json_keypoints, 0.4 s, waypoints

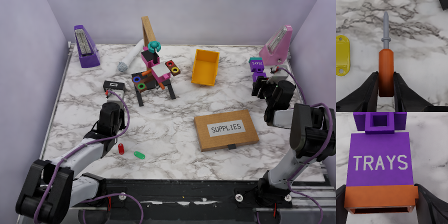R 459 -358 90, 97 -2 -24, -2 -100 0, 55. L 306 246 64, 85 -3 -53, -4 -100 -1, 12. Camera -175 60 936, 50 -1 -87, 0 -100 1
{"right": {"points": [342.8, -355.7, 117.8, 460.1, -320.5, 89.4, 458.7, -395.4, 89.7]}, "left": {"points": [204.1, 249.6, 127.3, 305.2, 230.3, 63.6, 306.5, 262.5, 64.0]}}

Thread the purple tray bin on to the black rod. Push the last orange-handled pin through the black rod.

{"right": {"points": [342.3, -356.5, 114.7, 459.0, -326.3, 85.9, 458.4, -388.9, 85.9]}, "left": {"points": [204.1, 249.6, 127.3, 305.5, 236.4, 63.6, 306.3, 256.4, 63.9]}}
